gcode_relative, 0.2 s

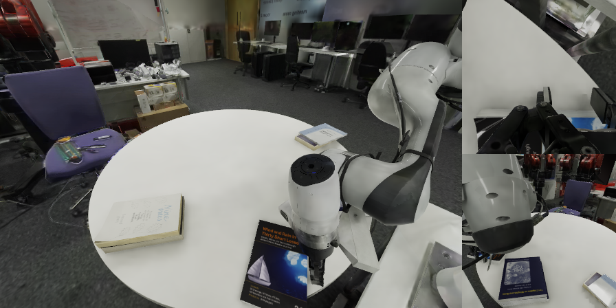R 256 170 24, -21 -13 -97, -52 85 0, 50. Camera 228 464 562, 63 -50 -60, -64 -77 -3

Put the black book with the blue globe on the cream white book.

G91 G1 X-13.3 Y19.3 Z-6.8 A1.8 B-3.2 C0.2 S87.2
